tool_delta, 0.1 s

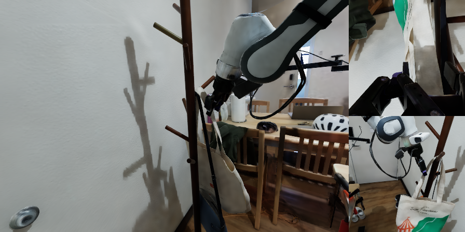R 151 148 611, -20 86 47, -78 15 -61, 53. Camera 502, -2 24 97, 100 10 0

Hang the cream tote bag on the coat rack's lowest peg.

R495502508499498501500
